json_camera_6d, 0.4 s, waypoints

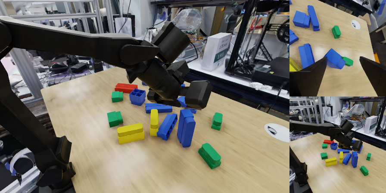R 128 28 396, 69 50 52, 58 4 -81, 68. Camera 414, -4 -83 -55
{"arm": {"position": [0.128, 0.028, 0.396], "rotation": [0.427, -0.866, 0.259, 0.583, 0.045, -0.812], "gripper": 0.068}}

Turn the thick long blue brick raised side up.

{"arm": {"position": [0.131, 0.038, 0.400], "rotation": [0.140, -0.767, 0.627, 0.937, -0.102, -0.334], "gripper": 0.055}}
